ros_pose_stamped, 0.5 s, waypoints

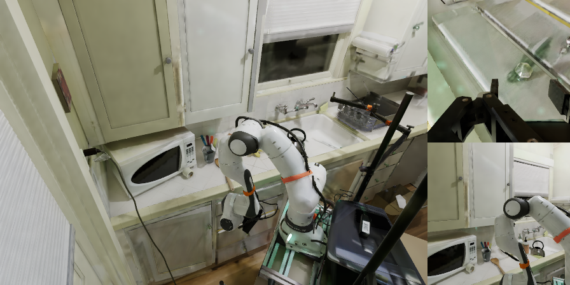R 283 -137 -101, 0 -86 -51, 32 48 -82, 61. Camera -9 792 1095, 40 -69 -60, -87 -50 0
pose: {position: {x: 0.2831, y: -0.1373, z: -0.1013}, orientation: {x: 0.143, y: 0.856, z: -0.490, w: 0.081}}
gripper: {position: 0.0608}

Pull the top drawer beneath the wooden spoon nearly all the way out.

pose: {position: {x: 0.2912, y: -0.2061, z: -0.1539}, orientation: {x: 0.151, y: 0.846, z: -0.502, w: 0.092}}
gripper: {position: 0.0607}
